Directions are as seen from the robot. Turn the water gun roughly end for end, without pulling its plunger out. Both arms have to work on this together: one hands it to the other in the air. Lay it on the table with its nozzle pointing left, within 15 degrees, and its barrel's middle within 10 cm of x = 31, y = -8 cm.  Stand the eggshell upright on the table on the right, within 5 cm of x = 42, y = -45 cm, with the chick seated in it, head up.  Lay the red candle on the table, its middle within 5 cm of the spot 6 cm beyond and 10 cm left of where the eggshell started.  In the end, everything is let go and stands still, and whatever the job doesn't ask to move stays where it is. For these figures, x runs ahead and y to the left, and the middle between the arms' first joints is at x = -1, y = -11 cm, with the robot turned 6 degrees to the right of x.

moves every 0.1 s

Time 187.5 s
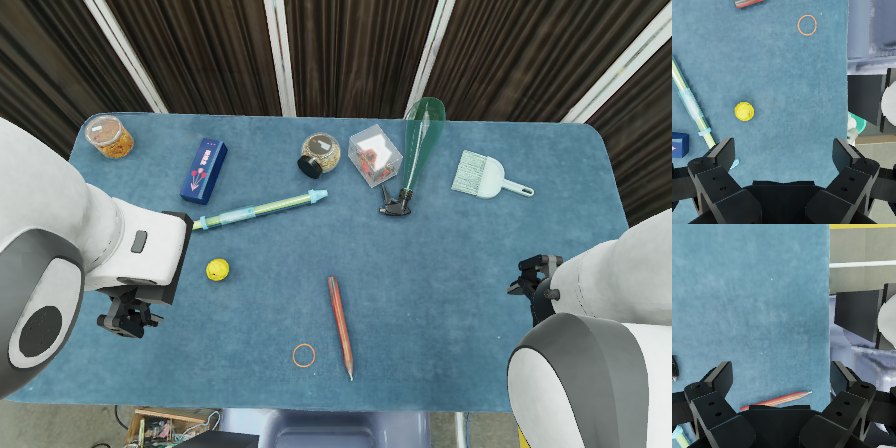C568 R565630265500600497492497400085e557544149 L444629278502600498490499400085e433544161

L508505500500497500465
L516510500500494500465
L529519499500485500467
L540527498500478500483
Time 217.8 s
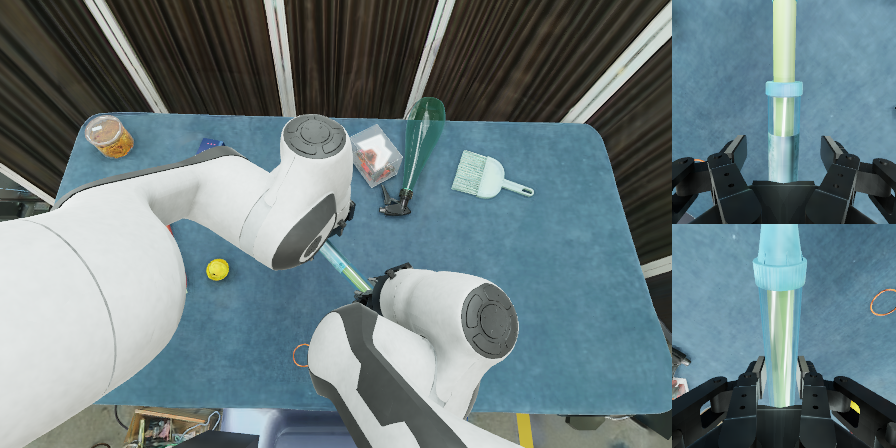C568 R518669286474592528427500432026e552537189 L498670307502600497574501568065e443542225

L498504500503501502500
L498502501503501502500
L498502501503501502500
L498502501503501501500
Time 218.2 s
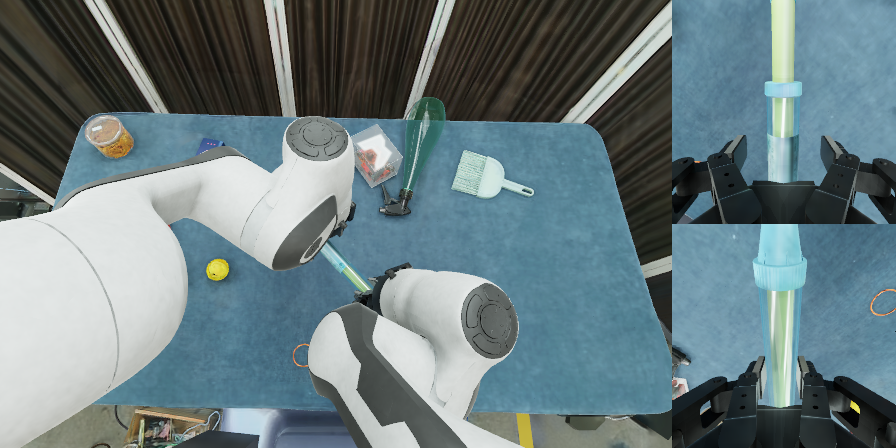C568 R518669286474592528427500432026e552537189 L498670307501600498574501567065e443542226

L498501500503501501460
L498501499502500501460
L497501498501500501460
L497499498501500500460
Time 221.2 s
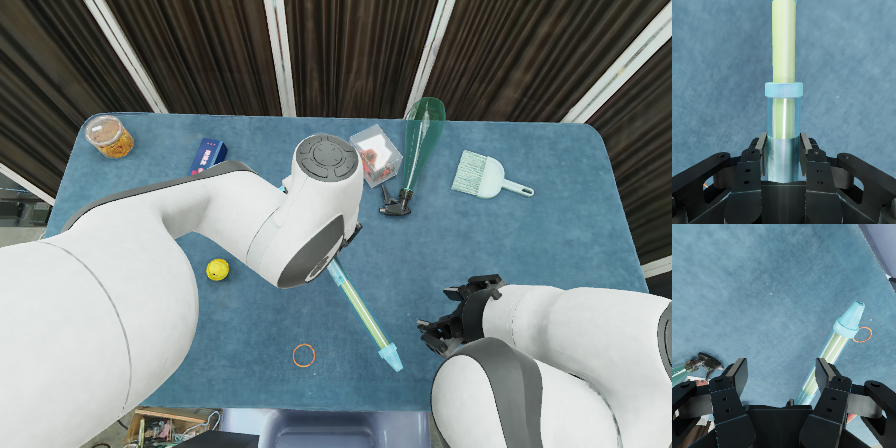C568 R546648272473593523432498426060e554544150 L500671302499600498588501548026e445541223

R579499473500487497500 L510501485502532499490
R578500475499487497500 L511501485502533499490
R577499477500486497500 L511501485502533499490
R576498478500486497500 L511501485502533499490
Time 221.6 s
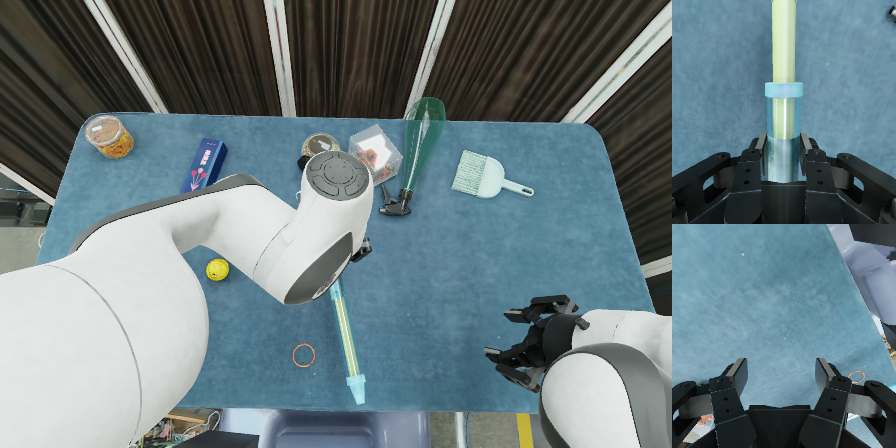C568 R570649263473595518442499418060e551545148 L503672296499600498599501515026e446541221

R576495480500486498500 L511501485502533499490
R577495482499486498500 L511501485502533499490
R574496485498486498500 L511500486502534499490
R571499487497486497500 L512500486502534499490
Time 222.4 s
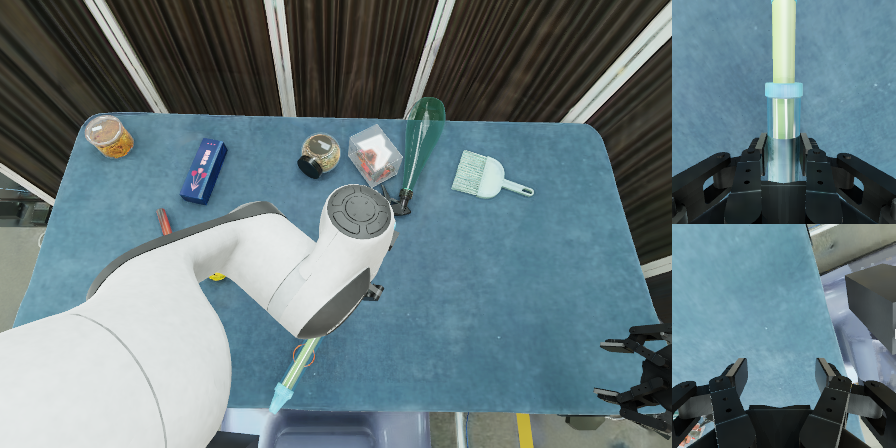C568 R605648252475596511463501407060e554541156 L508674286499600498584499446026e448540217

R523500501498494499500 L511505486502534499490
R516500502499496500500 L511506487502534499490
R511500503499497500500 L512508488503534499490
R509499503 L512510489503534499490
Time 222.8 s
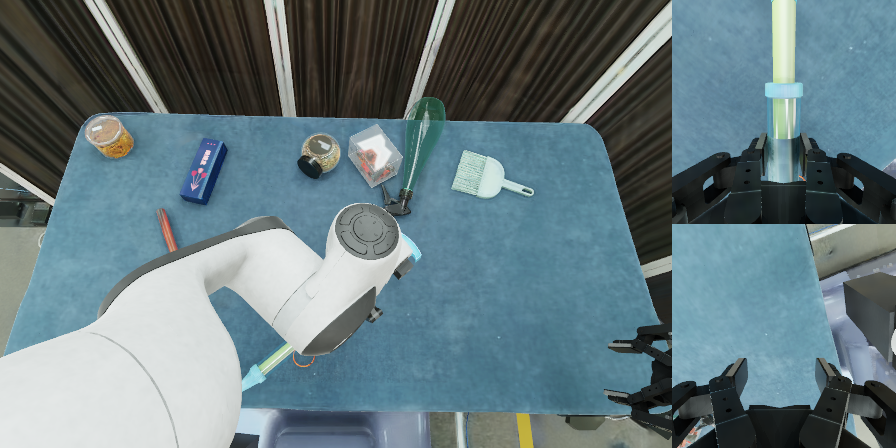C568 R608648251475596509465500406060e555540158 L510676282499600498560499420026e449540216

R509499503 L511512491503534499490
R509499503 L510514492502535499490
R508500503 L510517495502535499490
R506501502 L511520496502535499490
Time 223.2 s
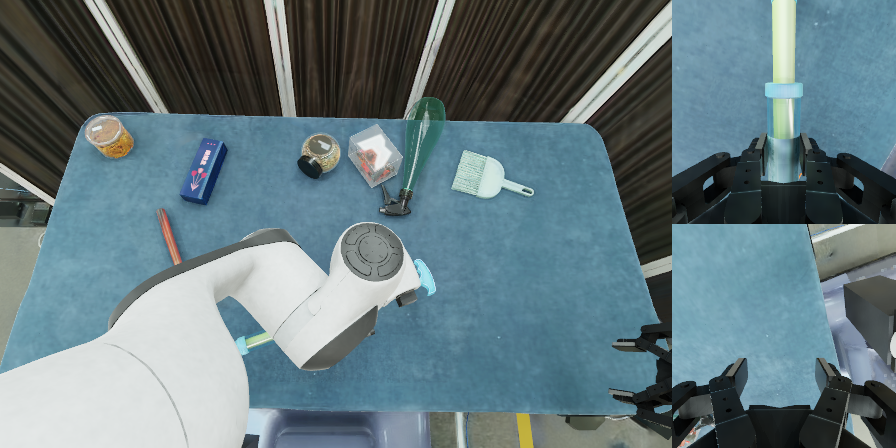C568 R609648252476597509466500406060e556540160 L511678278498600499530500404026e449540216

R503501501 L512523497501531498490
L513525497500527498490
L513527499500519498490
R498499500 L512528500500512497490
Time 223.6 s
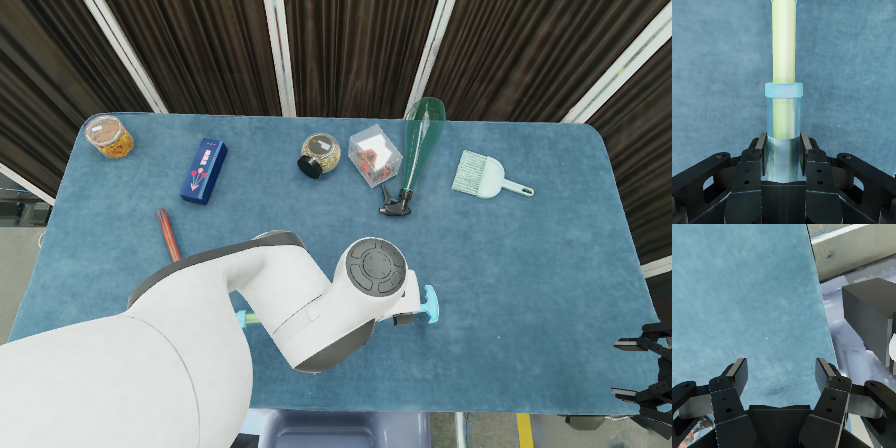C568 R610649252475597508467499406060e557539162 L511683277497600500505501400026e448541221

R498498500 L512530501499507497490
R498498500 L511532502499503497490
R498498500 L511532502
R498498500 L512530503
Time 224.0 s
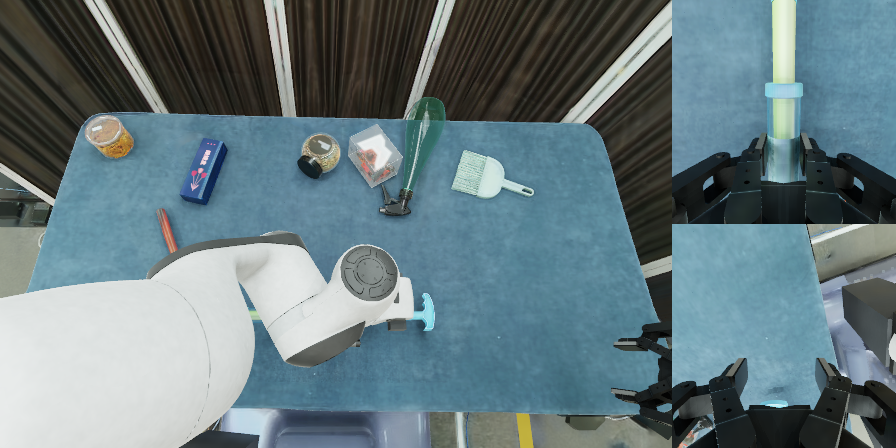C568 R610649252475597508467499406060e557539162 L511690276498600500500500400026e448544228

R498498500 L514527503
R498498500 L515524504
R498498500 L515521505
R498498500 L514520505
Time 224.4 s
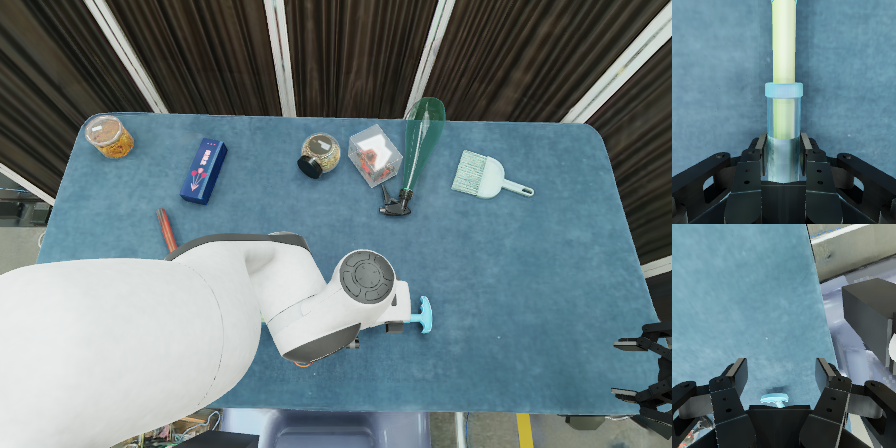C568 R610649252475597507467499406060e557539162 L511695276499600499500499400026e449547233

R498498500 L513516505
R498499500 L513513505
R498499500 L512510505
L512508505
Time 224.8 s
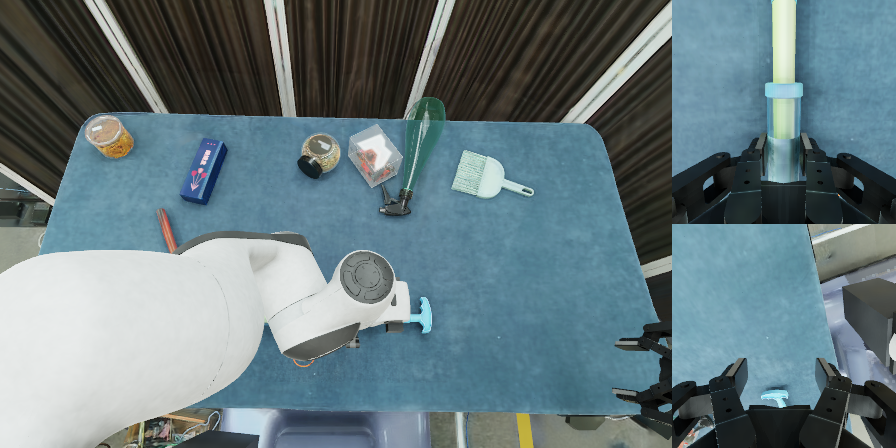C568 R610648252476597508467499406060e556539161 L511697276499600499501499400026e450548235

R498501500 L512508505
R498502500 L512508504
R498502500 L510508503
R498502500 L508507502
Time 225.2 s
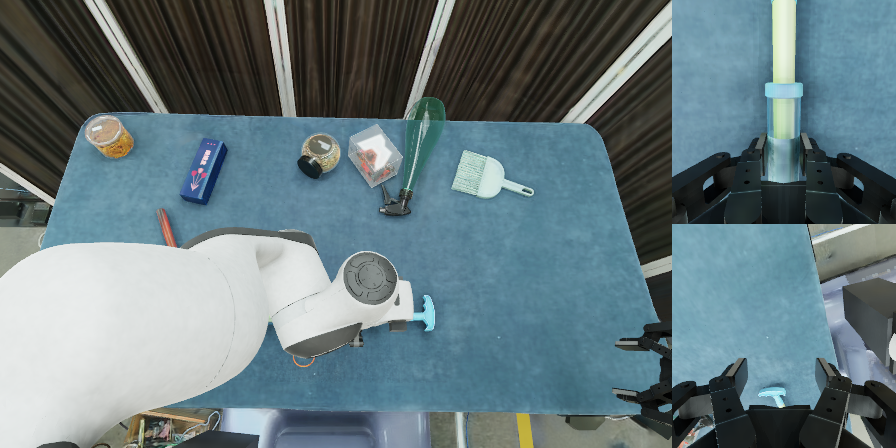C568 R610648252476597508467499406060e556539161 L513698277500600500501500400026e450549237

R499502500 L504504501
L501501501
hold
L498497501
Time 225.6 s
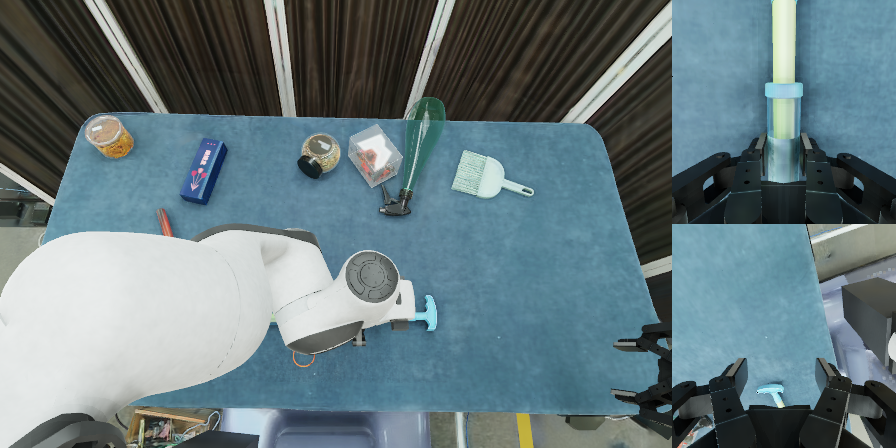C568 R610648252475597508467499406060e556539161 L515700277501600499501499400026e450551239

L498497500
L498497500
L498497500
L498497500
L498497500
L498497500
L498497500
L498498500
L498498499
L498499498
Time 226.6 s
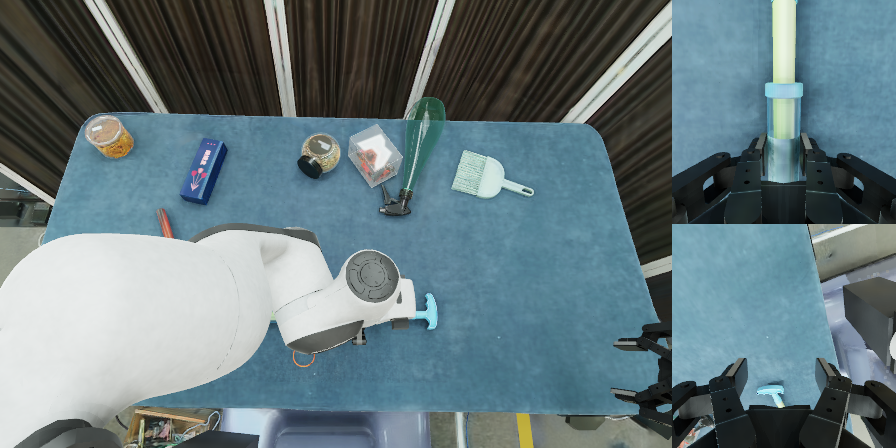C568 R610648252475597508467500406060e556539161 L515699278501600500501500400026e450550239

L498500497
L498501497
L498501497
hold
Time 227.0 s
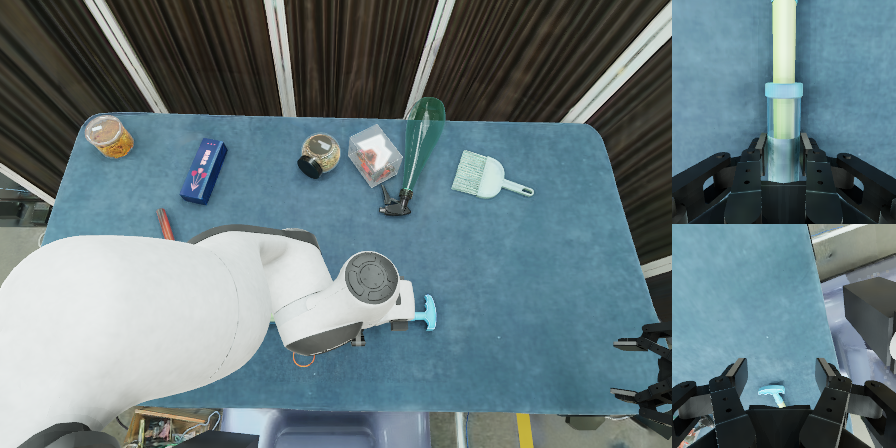C568 R610648252475597508467500406060e556539161 L514699277500600500501500400026e450550239

hold
hold
hold
hold
L501499500500500500534
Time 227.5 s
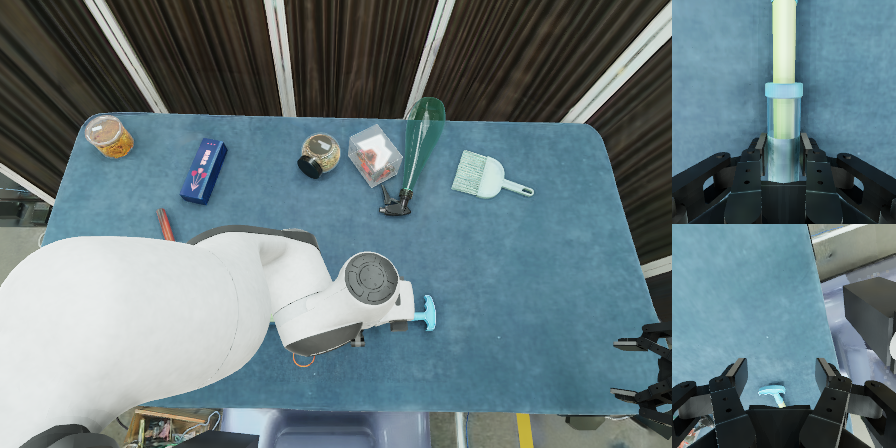C568 R610648252475597508467500406060e556539161 L514699277500600500501500400026e450550238

L501499500500500500534
L501498500500500500534
L501498500500500500524
L500491499500500500512
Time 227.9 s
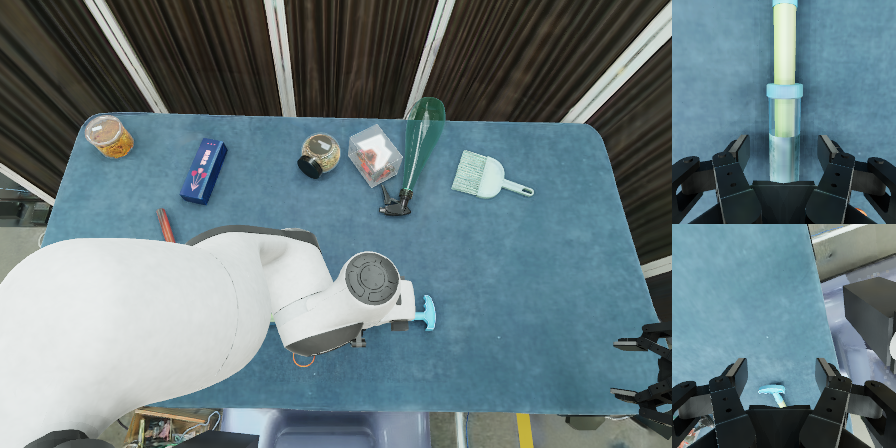C568 R610648252475597508467500406060e556539161 L514698278500600501501501400060e450549237

L500485499
L499469499
L496455498
L481443503499501501515
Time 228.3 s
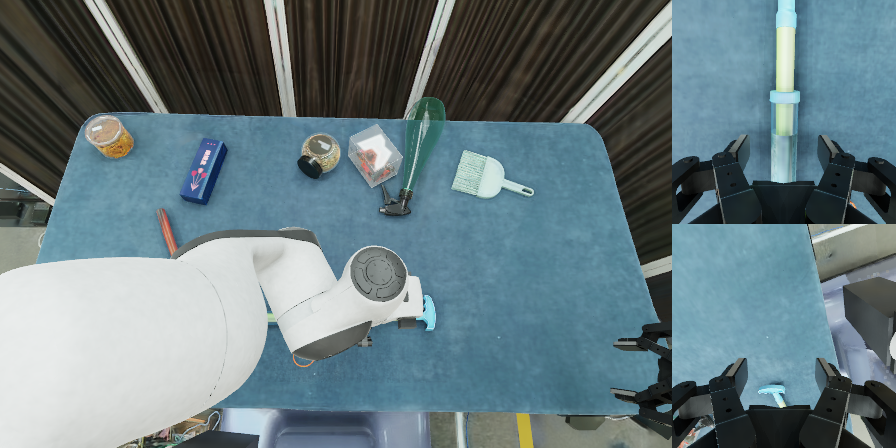C568 R610648252475597508467500406060e556539161 L516690278501600500503500400061e449546230

L466436508500502502515
L441453516500502502514
L423472521501502502500
L414491523
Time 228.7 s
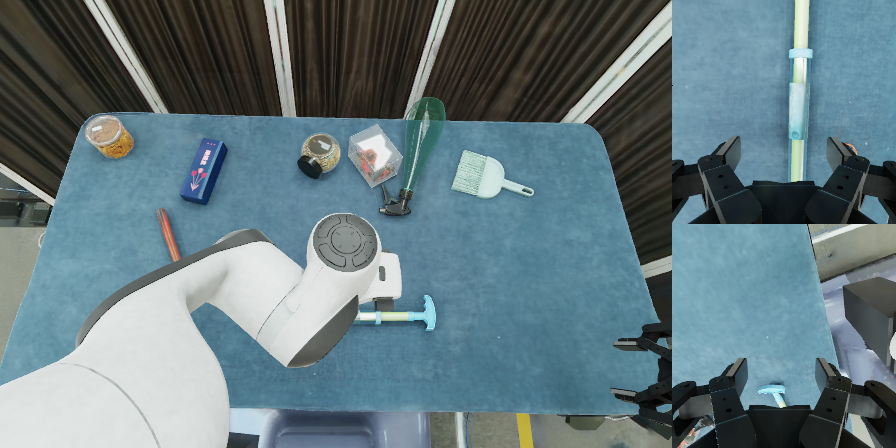C568 R610648252475597508467500406060e556539161 L501676283499600502502502400075e449538211

L413502522
L417507523498501498500
L422508524498501497500
L425507526498501496500
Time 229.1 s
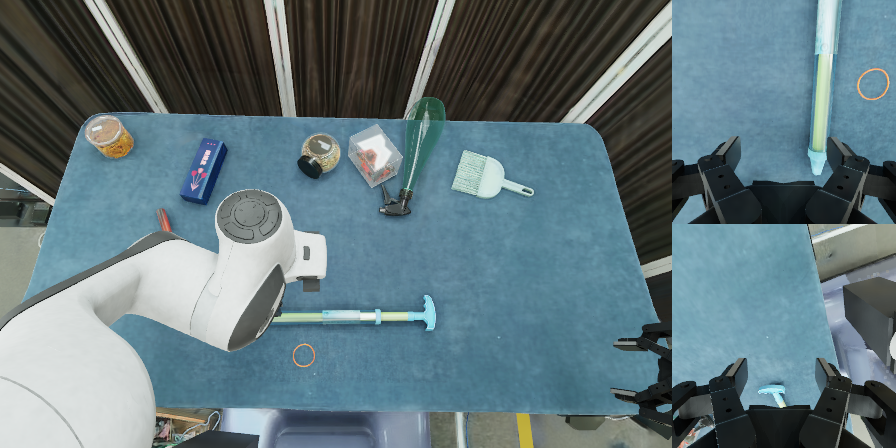C568 R610648252475597508467500406060e556539161 L473677291497600501503501400075e447537207

L426507526499502496500
L431507526499502496500
L436509525499502497500
L447512522499503497500
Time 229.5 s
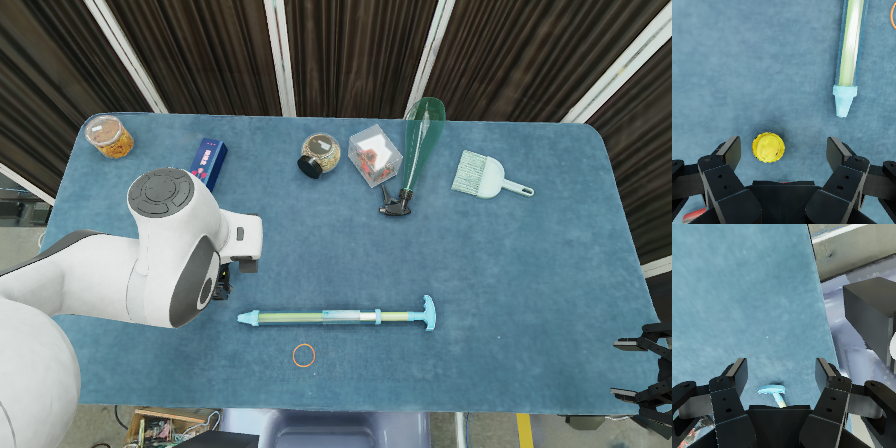C568 R610648252475597508467500406060e556539161 L450676297497600502504502400075e442537209

L457515521498504497500
L472518518498504496500
L483520516498504496500
L493518513498504496500
